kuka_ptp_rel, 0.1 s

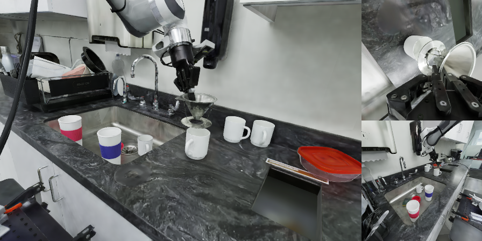R joints -34 16 32 -105 -37 103 -145, 555 -170 343, -22 -47 -86, -36 -78 52, 5. Camera 21 -470 498, 79 49 -36, 55 -83 8

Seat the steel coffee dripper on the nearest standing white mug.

PTP_REL {A1 -0.08, A2 0.07, A3 0.04, A4 -0.20, A5 -0.02, A6 0.28, A7 0.36}
GRIP(0.0)
